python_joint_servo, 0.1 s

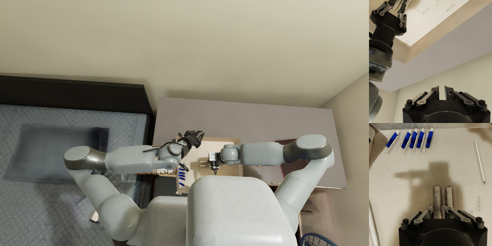R joints 20 47 -102 110 47 -32 -13, 294 -94 13, -3 26 -97, 100 10 -1, 20. L joints 2 -43 57 -130 94 -28 47, 414 -42 277, 57 -52 -64, 67 74 -1, 13. Camera 68 44 1289, 36 1 -93, 4 -100 1
right.servo_j([0.342, 0.813, -1.783, 1.911, 0.814, -0.565, -0.223])
right.gripper.move(0.020)
left.servo_j([0.038, -0.755, 0.993, -2.268, 1.633, -0.495, 0.814])
left.gripper.move(0.013)

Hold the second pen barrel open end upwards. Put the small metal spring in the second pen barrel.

right.servo_j([0.345, 0.816, -1.787, 1.912, 0.817, -0.561, -0.219])
left.gripper.move(0.014)
